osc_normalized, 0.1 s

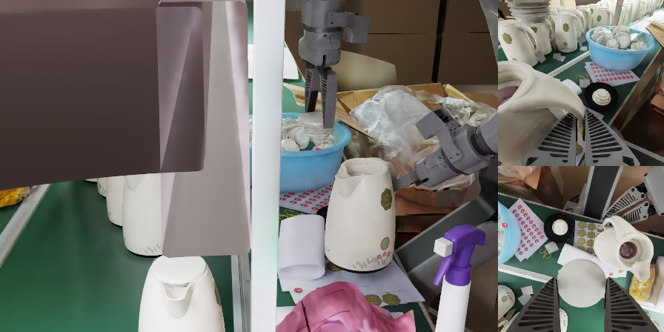R 368 0 324, 0 -1 -100, -26 97 -1, 82. L 220 43 170, 51 -57 -65, -75 -66 -1, 12. Camera 577 1222 714, -5 -92 -38, -100 5 0

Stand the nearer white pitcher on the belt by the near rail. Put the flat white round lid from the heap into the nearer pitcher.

[0.004, 0.018, 0.002, -0.003, 0.000, 0.011, -0.01, -0.005, 0.003, -0.004, -0.002, 0.005, 0.003, 1.00]
